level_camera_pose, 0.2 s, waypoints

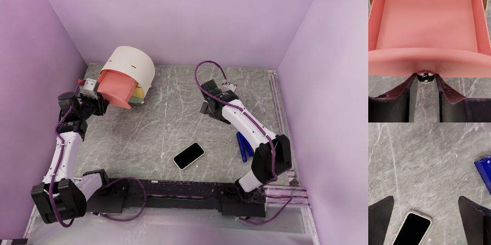R 155 814 472, 25 83 49, 90 -1 -43, 89. L -344 763 511, 27 37 89, 96 -1 -29, 22. Camera 974, 1 88 47, 100 -1 0
R539704368525583549590499457089 L414691378527537589596499471022

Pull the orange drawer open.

R539704368525583549590499457090 L414691378527537589596499471061
